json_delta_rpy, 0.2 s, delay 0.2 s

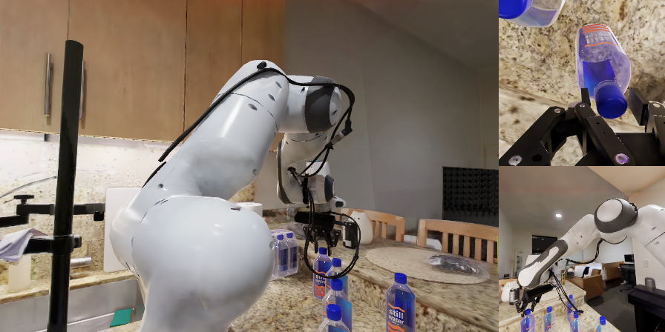R 682 266 168, 23 6 -97, -26 97 0, 46. Camera -121 -284 452, 63 78 4, 78 -63 1

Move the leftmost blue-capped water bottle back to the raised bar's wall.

{"arm": {"position": {"x": -7.2, "y": -2.3, "z": 30.5}, "grip": 1.00}}
